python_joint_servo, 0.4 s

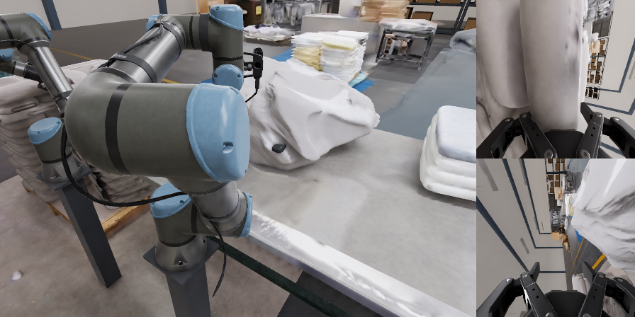R joints -60 -58 -114 -188 266 -90, 430 -239 489, 85 53 0, 0 0 -100, 88. L joints 0 -121 -80 -101 35 35, 353 943 208, 83 -29 -48, 46 -14 88, 87. Camera -343 -806 685, 68 49 -54, 58 -82 -1
right.servo_j([-1.055, -1.010, -1.987, -3.273, 4.641, -1.569])
right.gripper.move(0.088)
left.servo_j([-0.004, -2.119, -1.388, -1.760, 0.619, 0.619])
left.gripper.move(0.087)

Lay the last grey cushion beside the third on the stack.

left.servo_j([0.023, -2.118, -1.374, -1.779, 0.653, 0.635])
left.gripper.move(0.088)
